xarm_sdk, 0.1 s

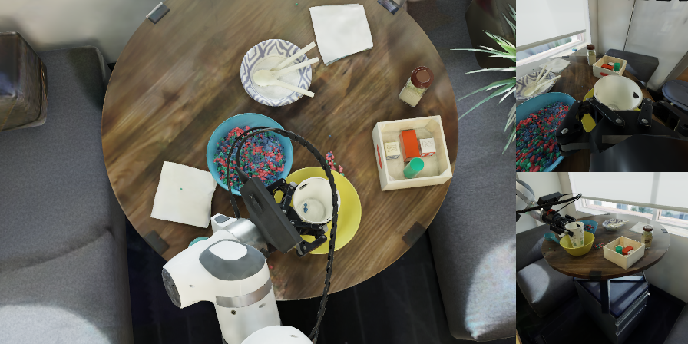R 529 -53 108, 43 -79 -44, -88 -48 1, 79. Camera 299 90 1255, 25 -3 -97, -11 -99 0
arm.set_servo_cartesian([528.7, -53.1, 108.5, 178.5, -63.9, -60.0])
arm.set_gripper_position(764)

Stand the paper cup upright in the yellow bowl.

arm.set_servo_cartesian([522.8, -58.1, 78.9, 179.5, -65.0, -62.0])
arm.set_gripper_position(758)
